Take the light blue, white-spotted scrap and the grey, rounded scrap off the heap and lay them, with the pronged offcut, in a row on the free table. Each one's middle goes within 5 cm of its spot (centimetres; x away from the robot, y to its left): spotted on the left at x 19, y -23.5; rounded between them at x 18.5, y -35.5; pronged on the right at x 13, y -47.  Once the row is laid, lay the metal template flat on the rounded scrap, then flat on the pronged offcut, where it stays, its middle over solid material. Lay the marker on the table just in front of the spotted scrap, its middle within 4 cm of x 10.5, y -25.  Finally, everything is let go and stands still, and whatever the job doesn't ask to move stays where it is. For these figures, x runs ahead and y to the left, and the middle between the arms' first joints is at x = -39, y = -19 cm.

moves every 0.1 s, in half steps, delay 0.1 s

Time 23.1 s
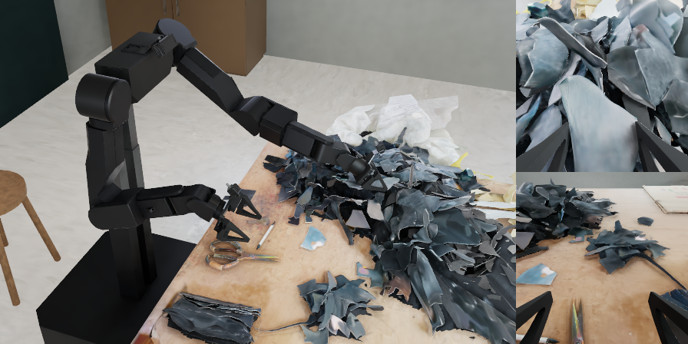C534 R498774582588538471468502405099e384784609 L600783646579562497507487401064e503739691

hold
hold
R493502498499492509500 L494474500
R487504499498486518500 L489444498502502499500
R479500489494482524500 L469440484502516495500
R479490489492478524500 L455430465498528490500
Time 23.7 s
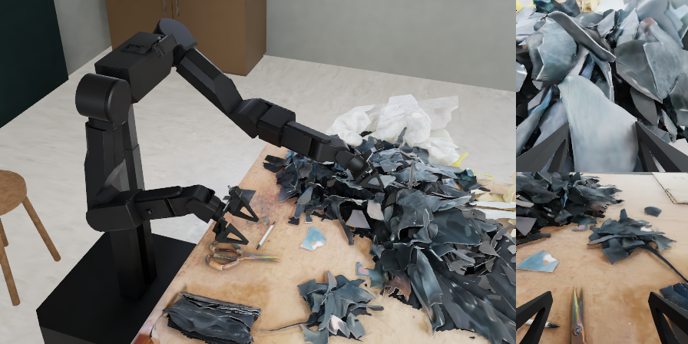C534 R496778583584550479476499403099e383783604 L595781648574567498506491401064e501744694

R480484486491476522500 L445432454495530487500
R480486486492478524500 L440440454498528488500
R480490486492478524500 L442448447498530490500
R484488491494476524500 L443454444497530491500
R481492488493478526500 L444464446499530492500
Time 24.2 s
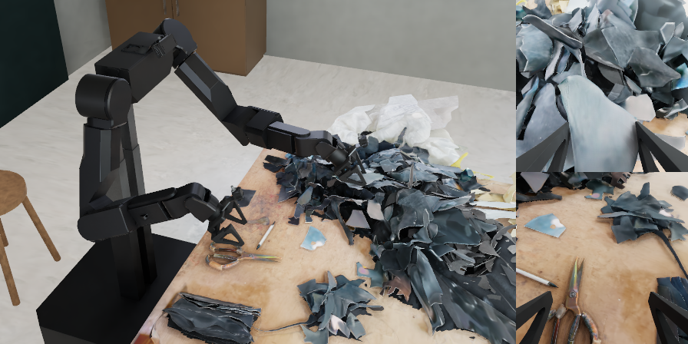C534 R490778581572569494498493400099e383777588 L581774640574565481482491402064e495755704

R481494490493478526500 L441472445500532494500e496510523
R480500492494476525500 L441476443500532494500e498506518
R481502490494476525500e507444414 L443476442502532493500
R479506484494478530500e509434407 L441482439500532494500
R476508481491478533500 L439486437500532496500
